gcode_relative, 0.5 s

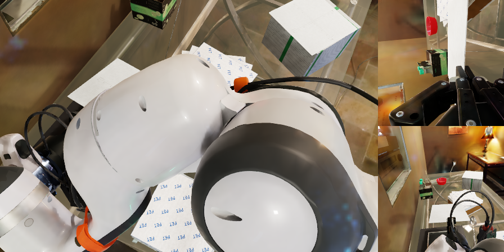R 492 347 168, 82 -49 -30, -25 17 -95, 4. Camera 151 201 801, 45 -6 -89, -3 -100 6

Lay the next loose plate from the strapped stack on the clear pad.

G91 G1 X-47.5 Y64.8 Z-58.5 A0.0 B-0.2 C2.1 S0.3
